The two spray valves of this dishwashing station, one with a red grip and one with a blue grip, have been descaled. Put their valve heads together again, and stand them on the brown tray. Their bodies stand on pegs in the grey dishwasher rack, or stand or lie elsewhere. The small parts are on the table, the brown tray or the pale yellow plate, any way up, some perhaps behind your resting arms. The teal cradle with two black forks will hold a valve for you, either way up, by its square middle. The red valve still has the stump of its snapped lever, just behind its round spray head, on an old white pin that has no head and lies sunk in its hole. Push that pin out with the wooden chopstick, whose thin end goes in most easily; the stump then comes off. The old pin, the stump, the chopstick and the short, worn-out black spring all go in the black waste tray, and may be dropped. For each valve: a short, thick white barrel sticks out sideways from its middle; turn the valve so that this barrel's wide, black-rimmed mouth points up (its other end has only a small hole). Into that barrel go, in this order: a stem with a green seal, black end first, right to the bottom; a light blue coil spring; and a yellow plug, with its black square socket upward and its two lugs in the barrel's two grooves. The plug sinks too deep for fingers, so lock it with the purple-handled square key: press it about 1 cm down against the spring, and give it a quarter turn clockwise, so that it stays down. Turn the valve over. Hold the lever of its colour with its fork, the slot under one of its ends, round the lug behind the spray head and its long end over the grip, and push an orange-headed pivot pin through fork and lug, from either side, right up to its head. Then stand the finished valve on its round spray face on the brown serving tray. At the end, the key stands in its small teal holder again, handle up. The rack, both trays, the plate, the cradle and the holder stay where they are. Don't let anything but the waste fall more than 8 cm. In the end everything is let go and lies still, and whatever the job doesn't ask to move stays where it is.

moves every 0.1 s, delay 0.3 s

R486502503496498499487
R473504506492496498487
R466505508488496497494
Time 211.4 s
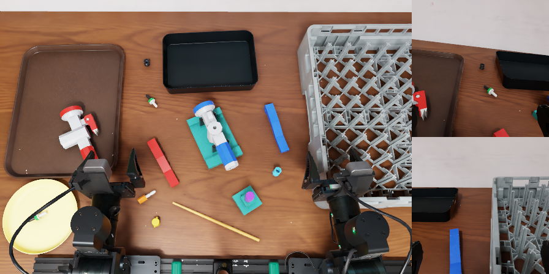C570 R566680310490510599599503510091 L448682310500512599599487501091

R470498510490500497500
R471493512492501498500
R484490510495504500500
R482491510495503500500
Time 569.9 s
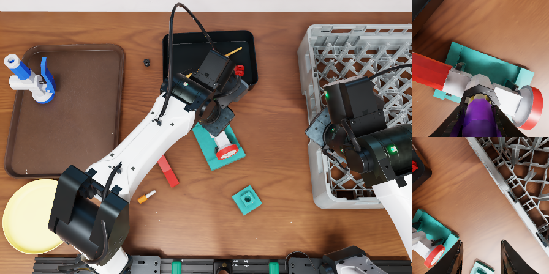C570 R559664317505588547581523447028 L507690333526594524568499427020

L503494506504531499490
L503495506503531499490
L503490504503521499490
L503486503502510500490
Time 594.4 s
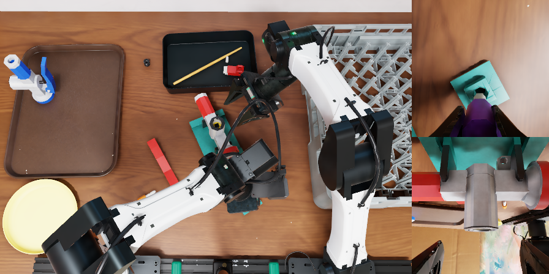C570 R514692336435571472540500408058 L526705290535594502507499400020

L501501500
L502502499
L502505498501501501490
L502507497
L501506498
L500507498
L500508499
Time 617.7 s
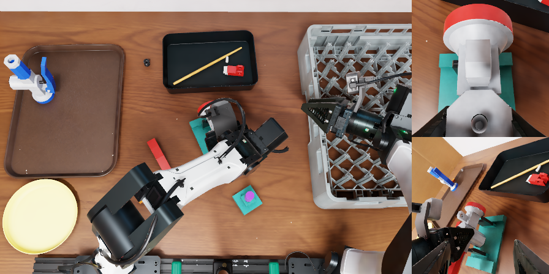C570 R555677336416525547550569552048 L507704331474574563592499539037

hold
hold
hold
hold
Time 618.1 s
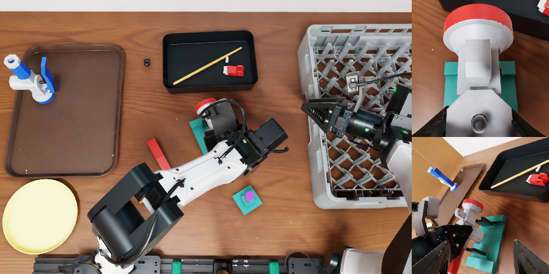C570 R555677336416525547550569552048 L506703332472571565592500540037

L501502499
L501503500
L501506500
L501508500
L501511499500500500490
L501511499
L500510499
L500509500
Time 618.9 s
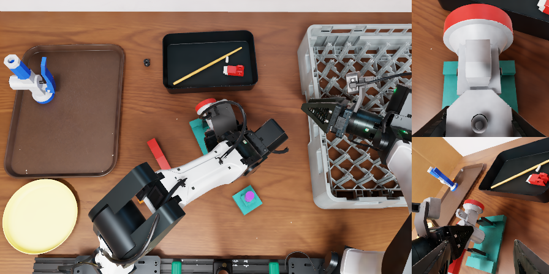C570 R555677336416525547550569552048 L506705332472571565592500540037

L500509501
L500508501
L499509500
L500509500
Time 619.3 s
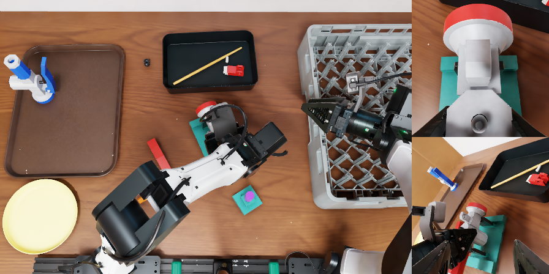C570 R555677336416525547550569552048 L506707332472571565592500540037

L500508501
L500506501
L499504500
L499504500
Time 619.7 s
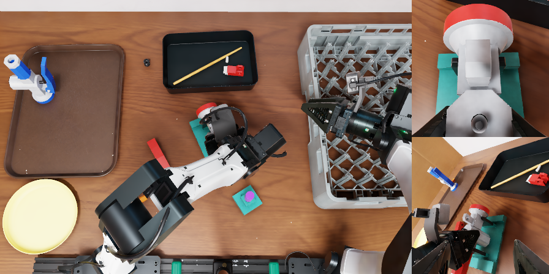C570 R555677336416525547550569552048 L506710332472571565592500540037

L500504500
L500504500
L500504500
L500504500
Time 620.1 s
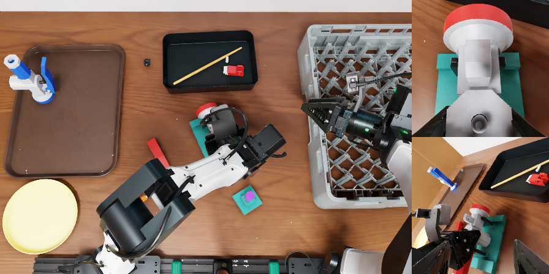C570 R555677336416525547550569552048 L506710332472570566592500540037

L500504499
L500500500
L500500500500500500490
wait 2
L498500502
L496500504
L495500505
L494501505
L492501507
L492501506
L492501505
L492501503
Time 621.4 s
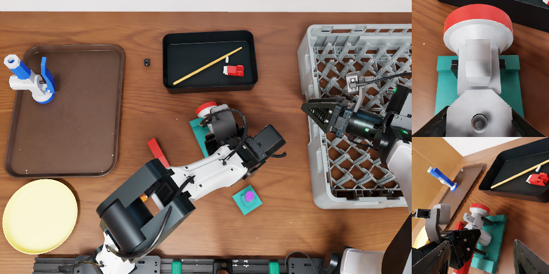C570 R555677336416525547550569552048 L506710333472569567592499539037

L492501503
L492501503
L492501503
L492501503
L492501503
L492501503498499500530
L493501503498499500530
L493500503498499500524
L498500500
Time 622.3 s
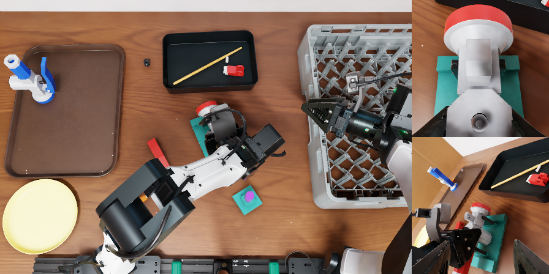C570 R555677336416526547550569552048 L506710333472569567592499539039

L502500498
L502500498
L501499498
L501498499
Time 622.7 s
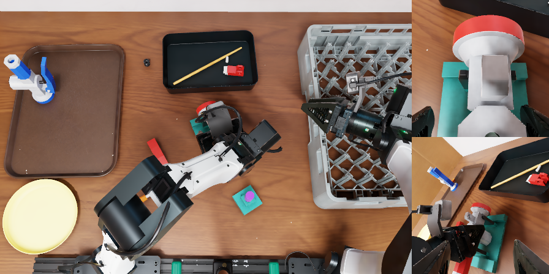C570 R555677336416526547550569552048 L504710335471569566591499541065

L505492498500500499500
L509485497501500498500
L515474489502500496500
L521463483504499494500
